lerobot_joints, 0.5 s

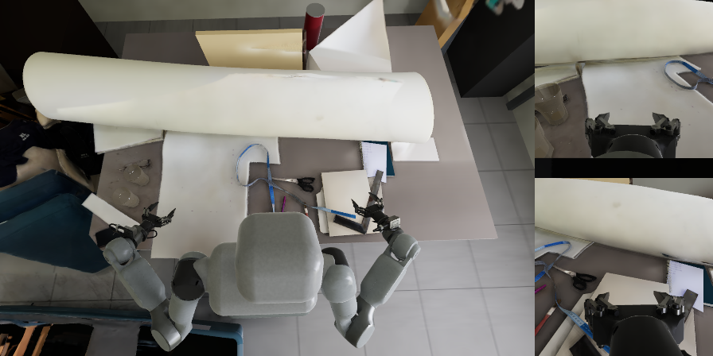R joints 80 -73 -89 116 10 -28 -69, 313 -457 144, 79 26 -55, 33 -94 2, 89. L joints 97 -68 -88 -115 -7 29 72, 295 446 148, 75 -32 -57, -38 -93 3, 89. Camera 18 -18 1337, 32 0 -95, -3 -100 0
{"right_j1.pos": 80.4, "right_j2.pos": -73.1, "right_j3.pos": -89.2, "right_j4.pos": 116.4, "right_j5.pos": 9.5, "right_j6.pos": -28.2, "right_j7.pos": -68.8, "right_grip.pos": 100, "left_j1.pos": 96.5, "left_j2.pos": -68.2, "left_j3.pos": -88.2, "left_j4.pos": -114.7, "left_j5.pos": -6.6, "left_j6.pos": 29.4, "left_j7.pos": 71.9, "left_grip.pos": 100}

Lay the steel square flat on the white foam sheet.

{"right_j1.pos": 69.6, "right_j2.pos": -73.7, "right_j3.pos": -96.2, "right_j4.pos": 120.4, "right_j5.pos": 22.4, "right_j6.pos": -25.9, "right_j7.pos": -43.7, "right_grip.pos": 100, "left_j1.pos": 96.5, "left_j2.pos": -68.2, "left_j3.pos": -88.2, "left_j4.pos": -114.7, "left_j5.pos": -6.6, "left_j6.pos": 29.4, "left_j7.pos": 71.9, "left_grip.pos": 100}
